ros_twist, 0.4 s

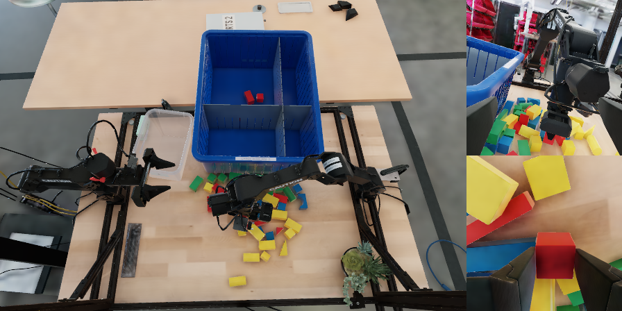R -83 -10 51, 0 0 -100, 23 97 0, 27. L -11 220 234, -3 -100 5, -97 4 23, 80. Camera -334 20 1026, 44 0 -90, -2 -100 -1

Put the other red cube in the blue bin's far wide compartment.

right_twist: {linear: {x: 0.082, y: 0.014, z: 0.269}, angular: {x: 0.43, y: 0.09, z: -0.30}}
right_gripper: {position: 0.013}
left_twist: {linear: {x: 0.000, y: 0.000, z: 0.000}, angular: {x: 0.00, y: 0.00, z: 0.00}}
left_gripper: {position: 0.080}
